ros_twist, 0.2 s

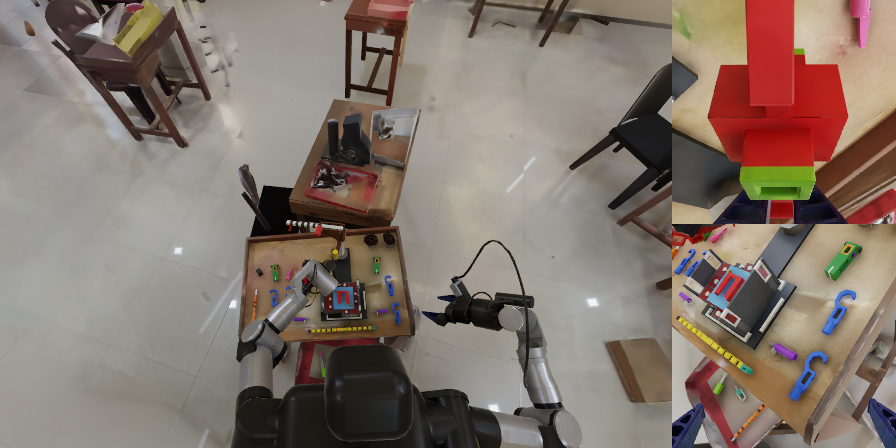R 341 -313 227, 41 66 -63, 57 -72 -39, 103. L 549 109 98, 42 14 -90, 52 77 36, 15. Camera 51 19 1338, 50 -1 -87, -4 -100 -2

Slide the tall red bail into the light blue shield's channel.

right_twist: {linear: {x: 0.000, y: 0.000, z: 0.000}, angular: {x: 0.00, y: 0.00, z: 0.00}}
right_gripper: {position: 0.103}
left_twist: {linear: {x: -0.023, y: -0.038, z: 0.013}, angular: {x: 0.37, y: -0.01, z: -0.58}}
left_gripper: {position: 0.000}
